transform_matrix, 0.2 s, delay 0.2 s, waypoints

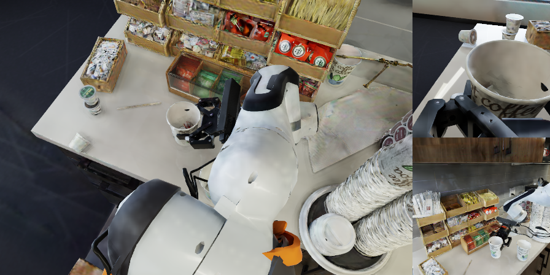R 550 181 104, -30 89 -33, 95 32 0, 77. Camera 196 -82 848, 41 22 -88, 46 -89 0
matrix: -0.109 0.947 -0.303 0.550 0.314 0.321 0.894 0.181 0.943 0.002 -0.332 0.104; gripper: 0.077

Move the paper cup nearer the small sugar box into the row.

matrix: -0.102 0.951 -0.293 0.547 0.327 0.310 0.893 0.221 0.940 -0.005 -0.342 0.101; gripper: 0.078
